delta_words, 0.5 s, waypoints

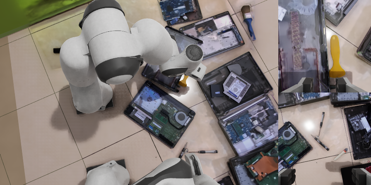R 205 797 -205, 0 100 0, 23 0 -97, 78. L 228 1015 272, 5 100 0, 86 -5 -50, 31. Camera 1123, 0 99 16, 100 0 0

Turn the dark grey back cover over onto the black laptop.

L right 17 down 59 away 6 ccw 4 open 1
